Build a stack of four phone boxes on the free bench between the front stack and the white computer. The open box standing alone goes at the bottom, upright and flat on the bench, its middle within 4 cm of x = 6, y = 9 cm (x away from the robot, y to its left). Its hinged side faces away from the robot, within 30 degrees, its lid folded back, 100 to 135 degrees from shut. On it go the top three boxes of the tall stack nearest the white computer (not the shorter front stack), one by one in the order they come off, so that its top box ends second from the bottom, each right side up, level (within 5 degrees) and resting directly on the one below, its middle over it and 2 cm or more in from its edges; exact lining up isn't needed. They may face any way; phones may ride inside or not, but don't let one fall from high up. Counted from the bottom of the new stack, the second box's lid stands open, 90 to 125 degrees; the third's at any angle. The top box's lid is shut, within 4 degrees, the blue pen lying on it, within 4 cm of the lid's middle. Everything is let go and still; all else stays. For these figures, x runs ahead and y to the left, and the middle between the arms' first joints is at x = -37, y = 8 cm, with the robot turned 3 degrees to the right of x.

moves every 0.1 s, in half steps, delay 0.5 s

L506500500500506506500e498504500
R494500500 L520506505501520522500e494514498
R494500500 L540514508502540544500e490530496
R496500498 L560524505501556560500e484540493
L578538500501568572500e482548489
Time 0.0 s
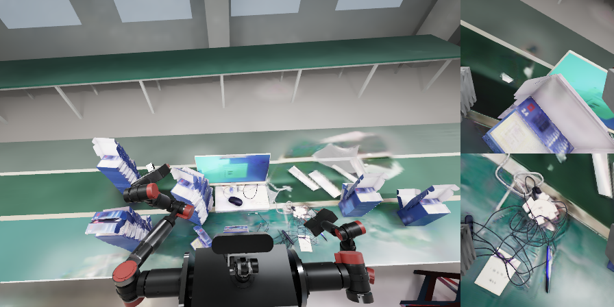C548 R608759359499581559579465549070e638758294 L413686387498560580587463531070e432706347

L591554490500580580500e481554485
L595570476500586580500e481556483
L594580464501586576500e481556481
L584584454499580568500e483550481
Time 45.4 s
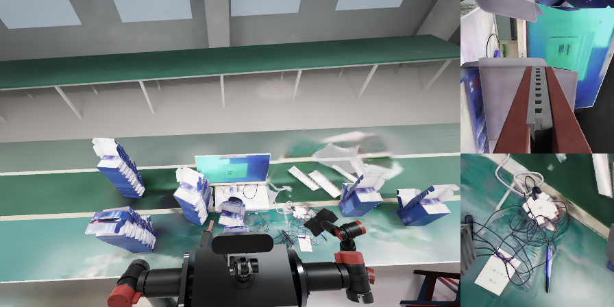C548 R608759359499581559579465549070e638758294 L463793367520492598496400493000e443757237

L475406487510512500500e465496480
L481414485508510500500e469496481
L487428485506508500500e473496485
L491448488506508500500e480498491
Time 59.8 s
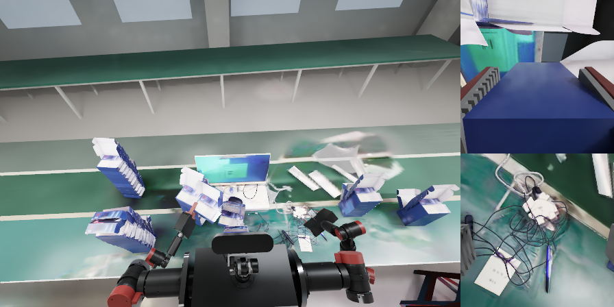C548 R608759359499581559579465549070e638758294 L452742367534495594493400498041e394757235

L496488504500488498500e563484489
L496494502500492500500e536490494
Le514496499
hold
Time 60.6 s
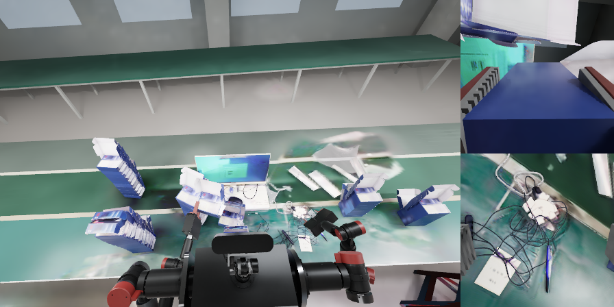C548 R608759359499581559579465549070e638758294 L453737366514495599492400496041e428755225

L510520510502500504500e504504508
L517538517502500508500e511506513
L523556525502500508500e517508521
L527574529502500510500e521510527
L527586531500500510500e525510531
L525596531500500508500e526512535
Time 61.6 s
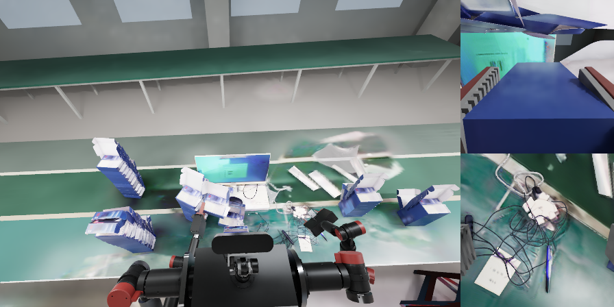C548 R608759359499581559579465549070e638758294 L460756373515496599500400496041e434757230

L512584507496496500500e527504533
L510570500498496496500e523502529
L510556498496496496500e519500525
L508538498e515500517
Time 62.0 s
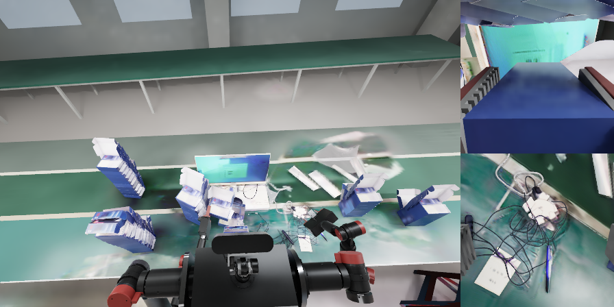C548 R608759359499581559579465549070e638758294 L464779378513497599503400497041e440758238

L504520500e510500510
L500506500e504500504
hold
hold
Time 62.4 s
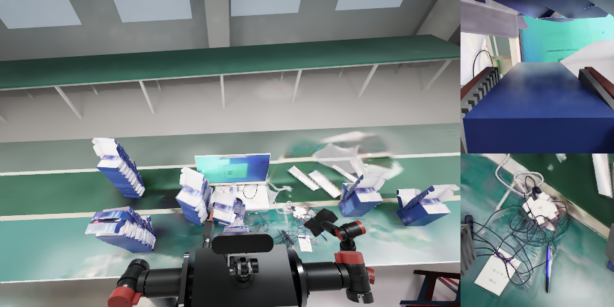C548 R608759359499581559579465549070e638758294 L467795378510500599502400500041e445759244

hold
hold
L506510506500498498500
L511518513
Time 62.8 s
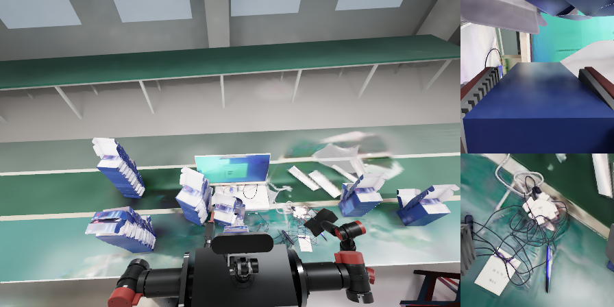C548 R608759359499581559579465549070e638758294 L467797378510501599501400500041e447759246

L511516513
L507514514e525494525
L509518514e525494527
L509516512
L506508508
L504508506
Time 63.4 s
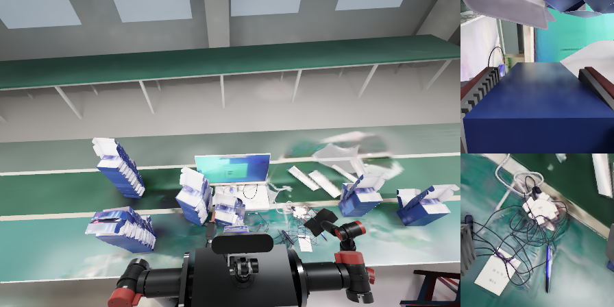C548 R608759359499581559579465549070e638758294 L469800379509501600500400500041e449759250

L504512508
L504510508
L502508502
L498508498
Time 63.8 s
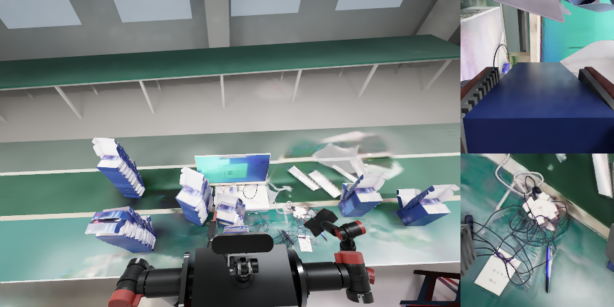C548 R608759359499581559579465549070e638758294 L471804382509501600500400501041e451759254

L498510496
L498510496498500500500e508496502
L498508494e508496498
L498508494
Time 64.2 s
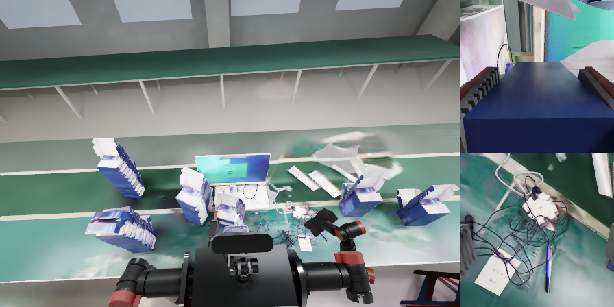C548 R608759359499581559579465549070e638758294 L472806383509500600500400500041e451759257

L498508496498500502500
L498506496
L498506496
L500506498
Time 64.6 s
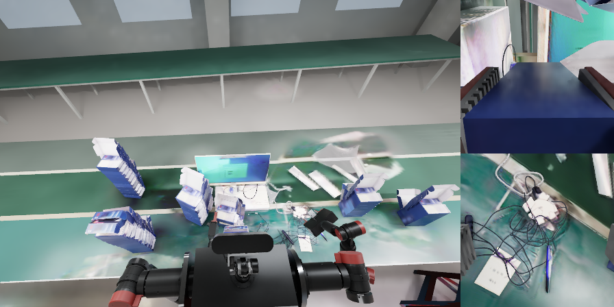C548 R608759359499581559579465549070e638758294 L471808382509501600500400501041e452759257

L500506498
L498504498
L498504498498498500500
L500504500
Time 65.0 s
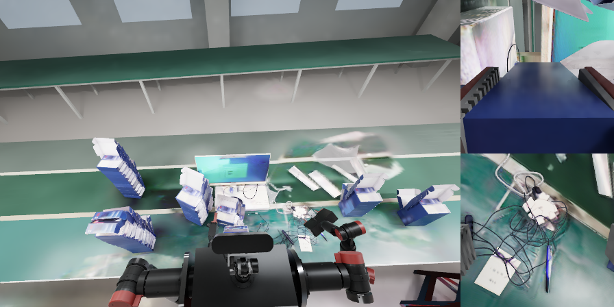C548 R608759359499581559579465549070e638758294 L471809381509502600500400502041e452759257

L500506498
L500506498
L500504500
L498504500
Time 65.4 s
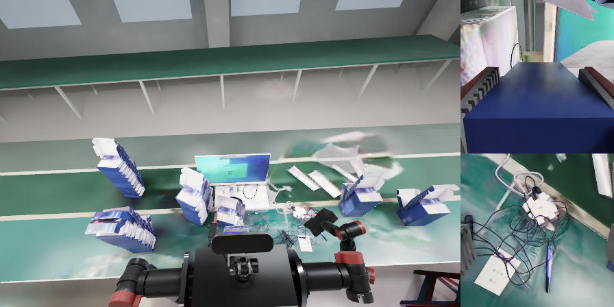C548 R608759359499581559579465549070e638758294 L471810380509503600501400503041e452759258

L498506498
L500506498
L500502500498500500500
hold
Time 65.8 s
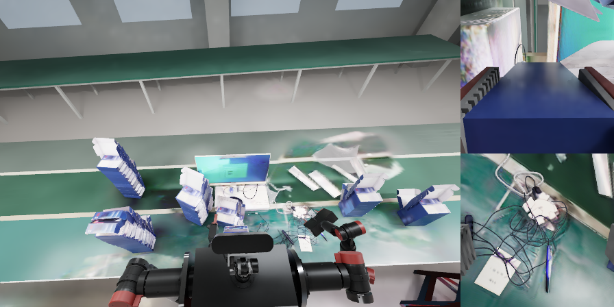C548 R608759359499581559579465549070e638758294 L471812380508503600500400503041e452759258

hold
hold
hold
hold
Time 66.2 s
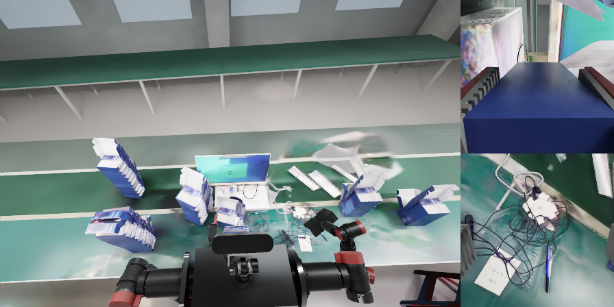C548 R608759359499581559579465549070e638758294 L471812380508504600500400504041e452759258

hold
L500500500500500500514
L500500500500500500508
hold
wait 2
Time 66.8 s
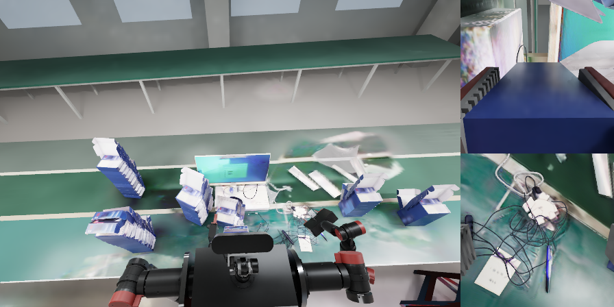C548 R608759359499581559579465549070e638758294 L471812380508504600500400504041e452759258

hold
hold
L500500500500500500509
L500500500500500500509
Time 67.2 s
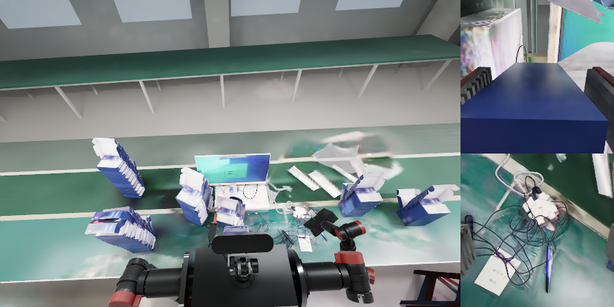C548 R608759359499581559579465549070e638758294 L471812380508503600500400504049e452759258

hold
hold
hold
hold
L500500500500500500512
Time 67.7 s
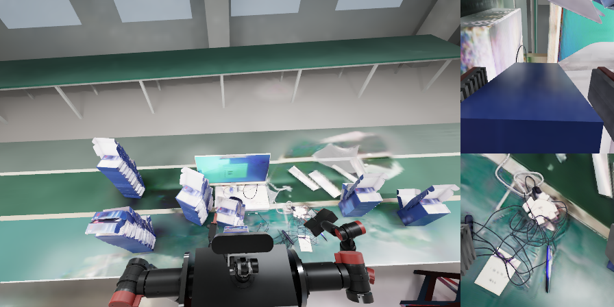C548 R608759359499581559579465549070e638758294 L471812380508503600500400503058e452759258

L500500500500502500512
hold
hold
hold
hold
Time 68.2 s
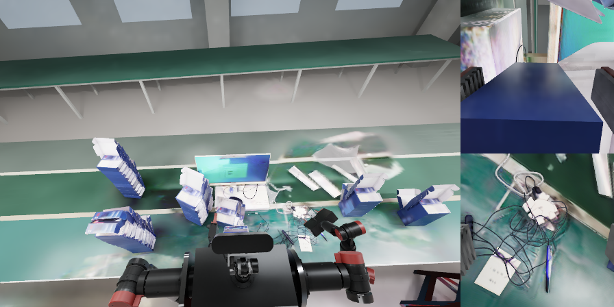C548 R608759359499581559579465549070e638758294 L471812380508503600500400503065e452759258

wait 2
L499500488
L497500476
L499502478
L499500478
L497500474
L497502476
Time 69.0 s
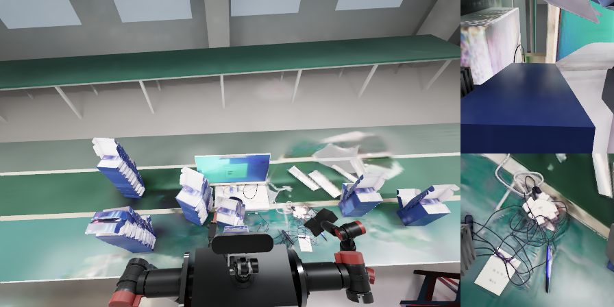C548 R608759359499581559579465549070e638758294 L470811380509503600500400503070e452759257

L499498476
L499494474
L499496478
L499490482500500500494
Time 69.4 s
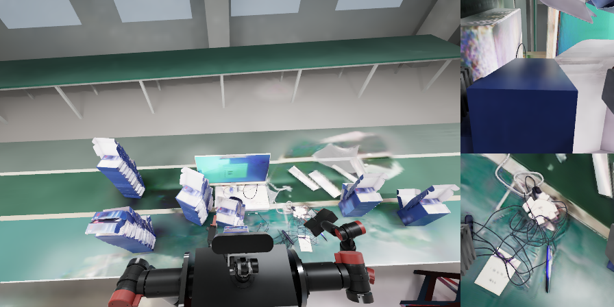C548 R608759359499581559579465549070e638758294 L470812374509503600500400503070e452758253

L499482484502500500494
L499484486500500500488
L499482488500500500488
L501476488502500500488
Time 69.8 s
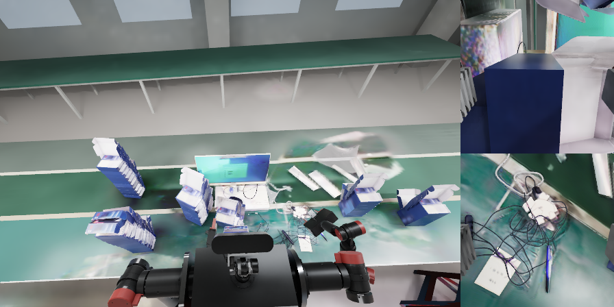C548 R608759359499581559579465549070e638758294 L469811370509503600500400503070e452757248

L500480490502500500488
L500480492502500500488
L500476490504500500488
L500480492504500500488
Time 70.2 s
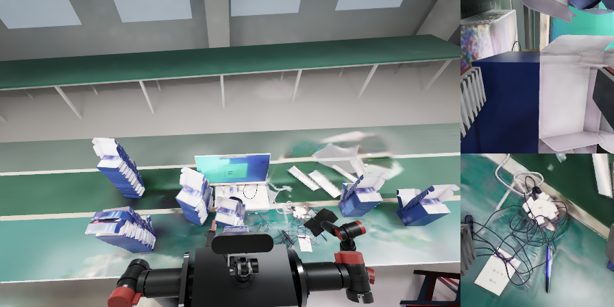C548 R608759359499581559579465549070e638758294 L469807367509502600500400502056e452755244

L500492496500500500488
L500498498500500500488
L500500498500500500488
L500500500500500500488
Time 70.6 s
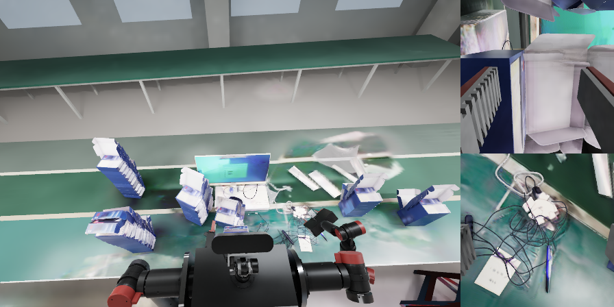C548 R608759359499581559579465549070e638758294 L469802365509500600500400500038e452753240

L500500500500500500489
L500500502500500500491
L500500500500500500493
L500500500500500500495
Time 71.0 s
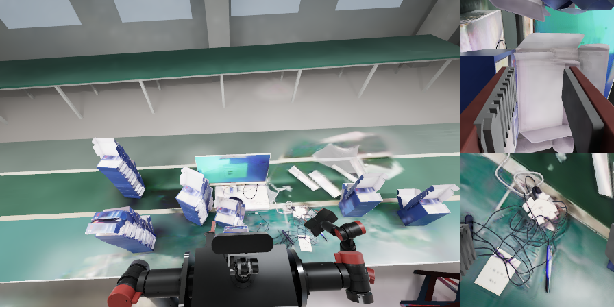C548 R608759359499581559579465549070e638758294 L469800364509499600500400499021e453753239

hold
hold
hold
L496496500e498500498
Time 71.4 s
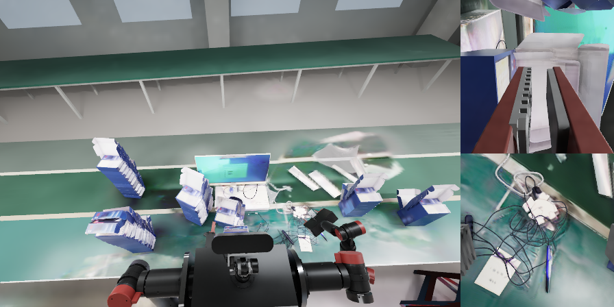C548 R608759359499581559579465549070e638758294 L469800364509499600500400499004e453753239

L486484503504502498500e492502496
L472470505510504496500e482506493
L462458506512508499500e474508489
L458448506514510499500e469508487
L456438504516512499500e463510484
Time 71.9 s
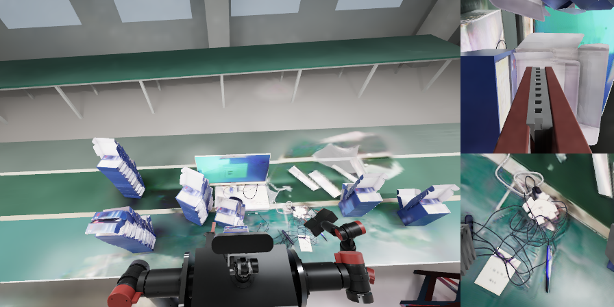C548 R608759359499581559579465549070e638758294 L469800364508500600500400500000e452753238

L456430502514514497500e459508482
L460426498514516499500e457508482
L466426494514518501500e457508484
L472428493510520500500e457506486
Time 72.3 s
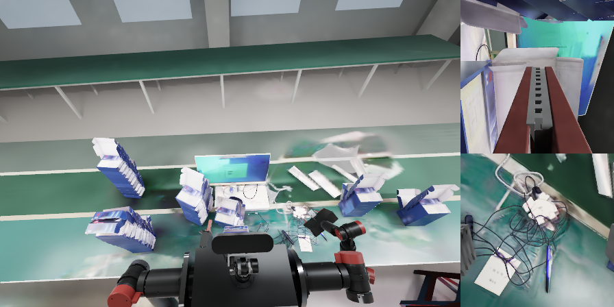C548 R608759359499581559579465549070e638758294 L461790366513490599497401490000e447754237

L480432491508518500500e459504486
L484440491508516502500e464504490
L488450491506514502500e470502493
L494464492504510502500e476502493
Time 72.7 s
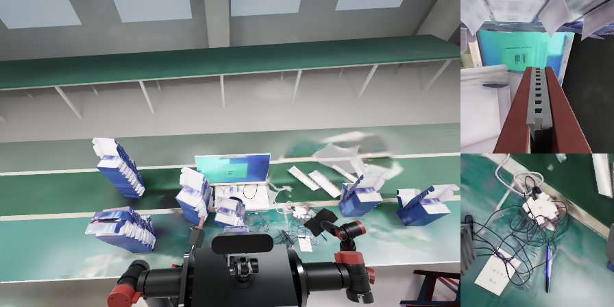C548 R608759359499581559579465549070e638758294 L452775365525479594492402480000e439756233

L498480496e486500495
L498494498e496500498
hold
hold
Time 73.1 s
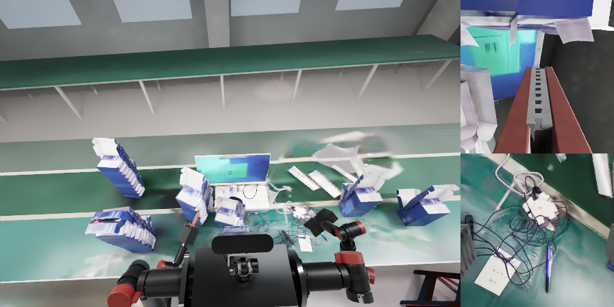C548 R608759359499581559579465549070e638758294 L448761364537474589490403476000e431757231

hold
hold
L503500512
L509500522
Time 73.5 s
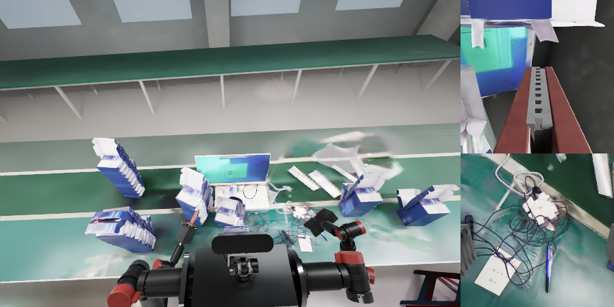C548 R608759359499581559579465549070e638758294 L448758363539473588490404475000e429757231

L507498520
L507498520
L507498524
L505498522
L507498522
L509500524
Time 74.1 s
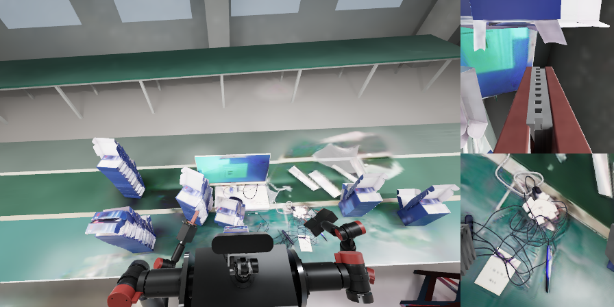C548 R608759359499581559579465549070e638758294 L449759366539474588490403476000e429758233

L507500520
L503498522
L499498526
L499498520
